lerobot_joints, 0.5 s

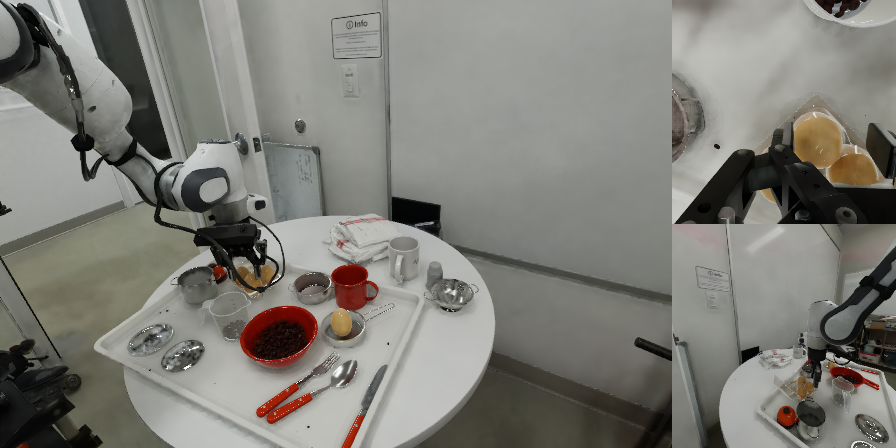R joints 22 48 -11 -99 13 145 -28, 635 126 83, -3 -1 -100, -53 85 0, 53. Camera 149 -517 598, 72 52 -46, 54 -84 -9
{"j1.pos": 21.6, "j2.pos": 48.2, "j3.pos": -11.3, "j4.pos": -98.8, "j5.pos": 13.1, "j6.pos": 144.9, "j7.pos": -28.1, "grip.pos": 62}

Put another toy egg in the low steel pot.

{"j1.pos": 20.6, "j2.pos": 52.2, "j3.pos": -10.3, "j4.pos": -94.8, "j5.pos": 13.9, "j6.pos": 146.1, "j7.pos": -28.7, "grip.pos": 63}
